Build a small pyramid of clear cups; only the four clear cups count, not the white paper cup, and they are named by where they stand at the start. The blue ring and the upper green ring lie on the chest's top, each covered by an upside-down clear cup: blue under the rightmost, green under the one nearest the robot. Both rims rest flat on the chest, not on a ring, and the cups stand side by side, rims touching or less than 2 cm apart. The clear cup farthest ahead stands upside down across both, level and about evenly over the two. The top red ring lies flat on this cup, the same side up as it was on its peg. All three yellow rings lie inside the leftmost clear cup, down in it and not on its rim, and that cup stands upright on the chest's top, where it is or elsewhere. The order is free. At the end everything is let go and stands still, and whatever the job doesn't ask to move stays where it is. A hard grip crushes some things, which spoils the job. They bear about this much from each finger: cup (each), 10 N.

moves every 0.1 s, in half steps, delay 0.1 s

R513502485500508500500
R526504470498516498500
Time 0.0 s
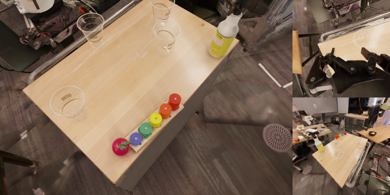C563 R437594369486599506585509552087e375489453

R547506449496528498500
R564508430496536498500
R562508434498534498500
R568510428500536496500
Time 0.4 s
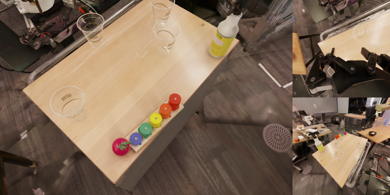C563 R442594364487599505590510541087e379489449

R571512423500540496500
R568508428500538496500
R571508423498538496500
R575508421498540496500
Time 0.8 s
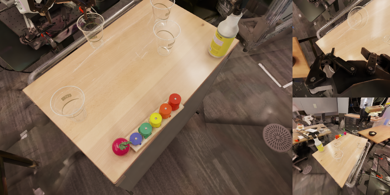C563 R450596355489599505596510525087e386489440

R570508428498538496500
R574508425500540496500
R575510423500542496500
R570508428500538496500
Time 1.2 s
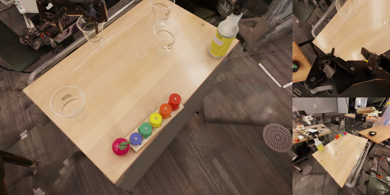C563 R458597345491599505599509507087e393492431

R571510423500538496500
R575510421498540496500
R570508428500538496500
R574508425500540494475
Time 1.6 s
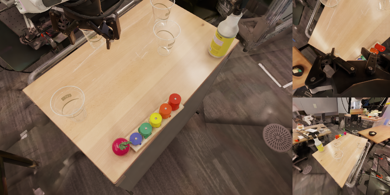C563 R467599336493600504599508488087e400496423

R576508425500542494475
R568506430500538496479
R570508428500538496488
R572508425500540498500
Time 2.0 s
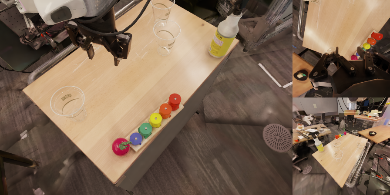C563 R476601326496600502595505470063e406501415

R568508434502538498500
R570508432502538498500
R574508429502540498500
R568506434502536498500
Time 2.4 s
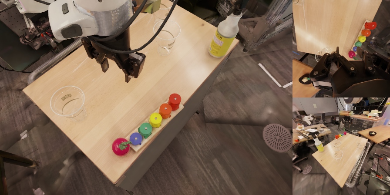C563 R484602316498600501588502453062e412509408

R570512434502538498500
R566516436502536500500
R561518442500532500500
R549528455502524500500
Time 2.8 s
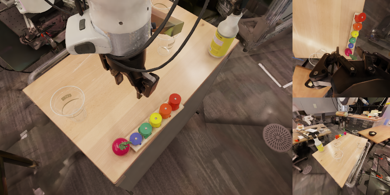C563 R492604307500600500578500438062e418518401

R538532470502518500500
R527532482502512500500
R519526489502508500500
R516520493502508500500
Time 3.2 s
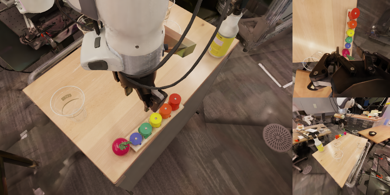C563 R497610302500600499573500432062e422526397

R514510493502506500500
R514508493
R512510495
R510514497
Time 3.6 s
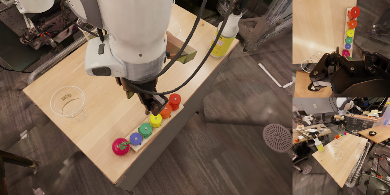C563 R497612302499600500573500431062e423528396

R510516499
R510512497
R512506497
R512500495
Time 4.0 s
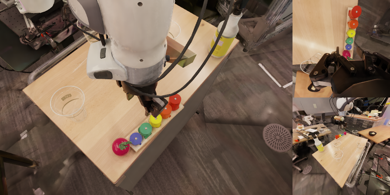C563 R497615302498600501573501431062e424529396

R512498495
R512498495
R510498495
R508500498
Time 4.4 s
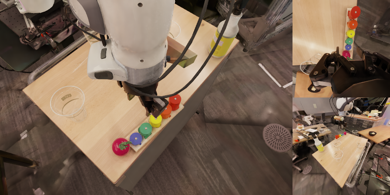C563 R498614302499600500572501431062e424529396

R504502498
hold
hold
hold
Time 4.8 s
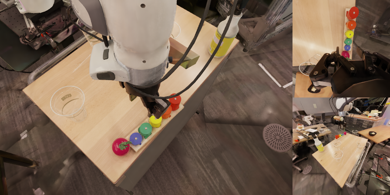C563 R499615301500600500571500430062e425530395

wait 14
R502518496
R505540488500502500500
R513566477500504500500
R518586467
R522594461498506498500
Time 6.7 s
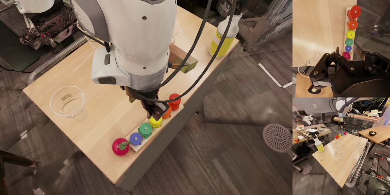C563 R498619302498600502571502430062e426533394

R523588458496506496500
R522566461496504494500
R520552467496502494500
R518542471496502494500
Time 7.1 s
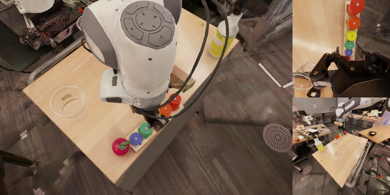C563 R500631299498600503570504428062e428542391

R516532475494502494500
R515530477494502494500
R513530479494502496500
R511528481496502496500
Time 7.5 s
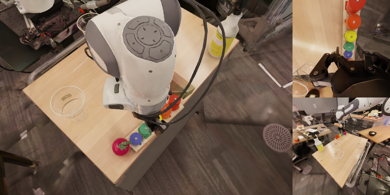C563 R500636298498600503569503428062e429545390

R511524481496502496500
R511524481496502496500
R511524481496500496500
R511526481494500494500
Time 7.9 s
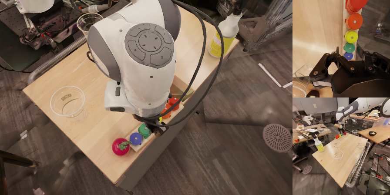C563 R500639298498600503569504428062e429547389

R511522481494500494500
R509518483496500494500
R507512486
R507508486
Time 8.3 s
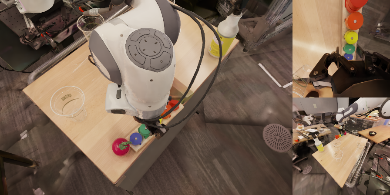C563 R501641297498600502569503428062e429549389

R507506486
R509506485
R507508488
R505506492
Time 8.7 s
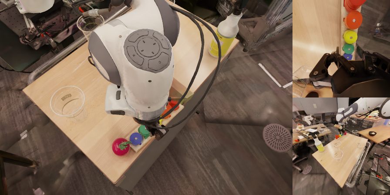C563 R501641296499600501569501428062e429549389

R504504496
R504502500
hold
hold
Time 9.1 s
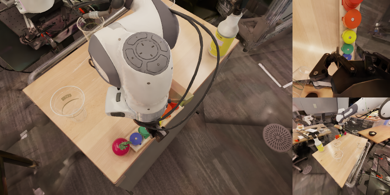C563 R502642296500600501569500427062e429550389

hold
hold
hold
R498500500500500502463
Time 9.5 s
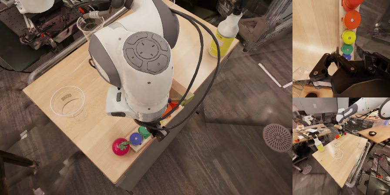C563 R502642296501600501569500428062e429550389

R498500500500500502463
R498500500500500502467
R498500500500500502476
R498500502500500502485
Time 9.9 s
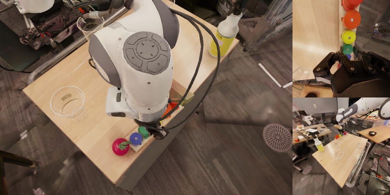C563 R502642296501600501569500428038e429550389

R498500502500500502489
R498500502500500502489
R498500502500500502489
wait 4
R498484500
R498470500
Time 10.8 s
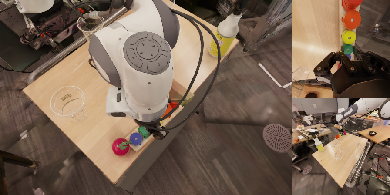C563 R502642296500600501569500428036e429550389

R485458515
R470452530
R445458553500502502490
R428466573
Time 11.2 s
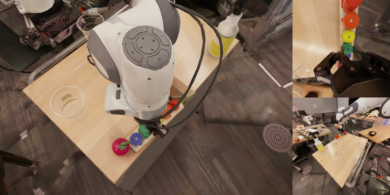C563 R501638296500600501569500428036e428547389

R415474585
R425480579
R419482585498502500490
R415484589
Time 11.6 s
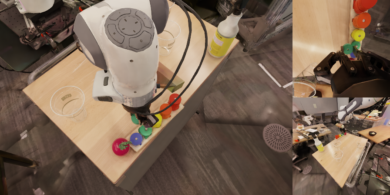C563 R494636303500600502568501427036e425533394

R410486596
R421484587
R428486595498504500490
R434490602496508500490
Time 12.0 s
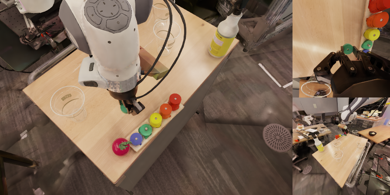C563 R486636312500600502567502426036e421522399

R438494606496510498490
R435500610496512498490
R432504606496512498490
R430504598496510498490
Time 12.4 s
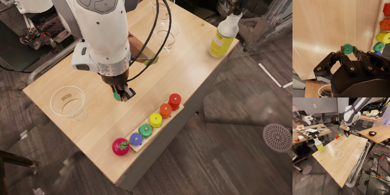C563 R480637323499600502565502424036e418514405

R441500580496508498490
R450506563496508498490
R461512550494506496490
R469518542494506496490
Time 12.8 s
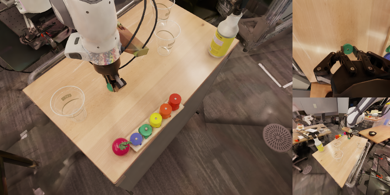C563 R474640332499600503564503423036e415509409

R472518536494506496490
R476512534496506498490
R482508527496506498490
R485508521496504496490
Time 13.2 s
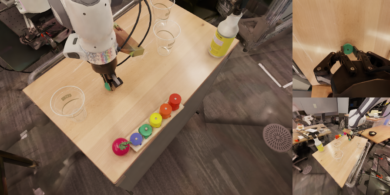C563 R471644335499600502563503423036e415509410

R487510517496504496490
R489514517496504496490
R491512515496504496490
R493510514496504496490
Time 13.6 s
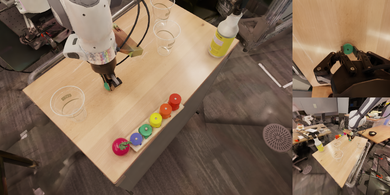C563 R471646336499600502563502422036e415509410

R493506512496504496490
R493502512
R493502514
R493500514
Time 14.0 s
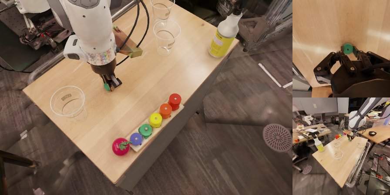C563 R470647336499600501563502422036e415509410

R493500514
R495494512
R495494512
R497494510
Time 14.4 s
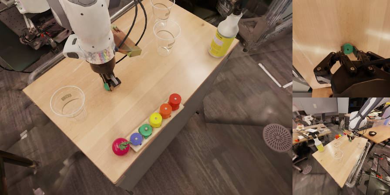C563 R470647337500600500562500422036e415508410

R498494504
R500494500
R502496496
R502498496
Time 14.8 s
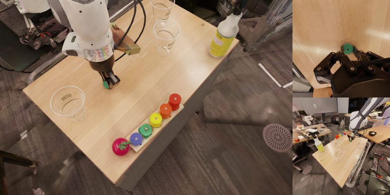C563 R469647338500600500562500421036e414508411

hold
hold
hold
R502500498500500500526
R502500498500500500526
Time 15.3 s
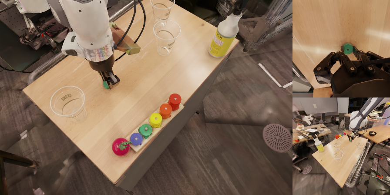C563 R469647338500600500562500421037e414507411

R502500498500500500525
R502500498500500500516
R502500498500500500508
hold
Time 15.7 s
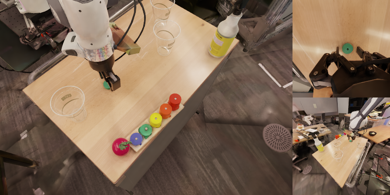C563 R469647338500600500562500421062e414507411

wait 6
R502480498
R502458496
R513446475498498504500
R521438457498496508500
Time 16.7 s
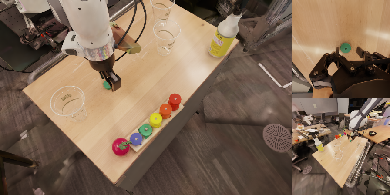C563 R471644336501600499562498421062e414507412

R525446450497496510500
R528458436495494512500
R530472426495494516500
R533482418493494516500
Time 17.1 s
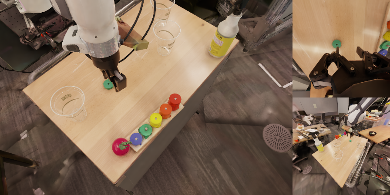C563 R476635330501600497563497422062e414507412

R539490409493496518500
R540494405491496519500
R540494403491496519500
R542492401491494519500
